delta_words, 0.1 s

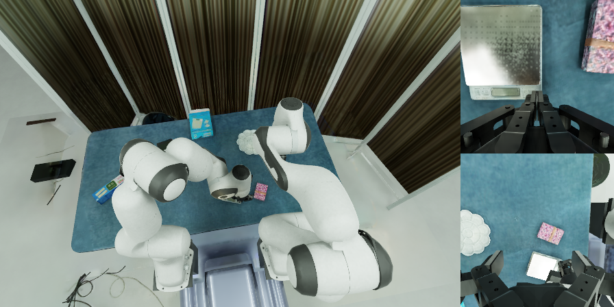R 187 923 520, 0 100 -1, 10 -1 -99, 85. L 33 1192 409, 1 100 0, 98 -1 -20, 1. Camera 1233, -1 87 50, 100 1 0

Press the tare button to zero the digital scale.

L right 1 down 4 tipleft 1 close 1
